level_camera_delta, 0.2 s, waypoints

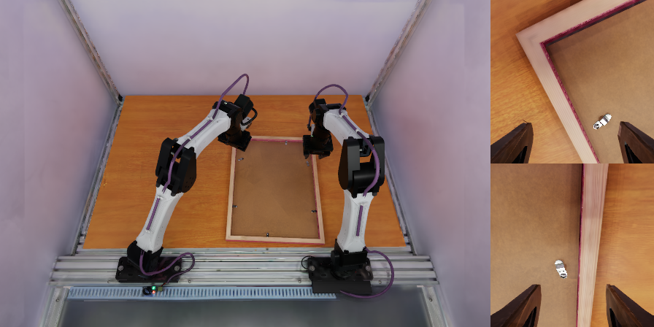R 265 907 567, 1 100 -2, 100 -1 -4, 46. L -29 898 608, 8 98 16, 90 0 -43, 63. Camera 967, 1 86 51, 100 -1 0

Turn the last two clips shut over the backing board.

R500502500499500500501 L498512496496500500501
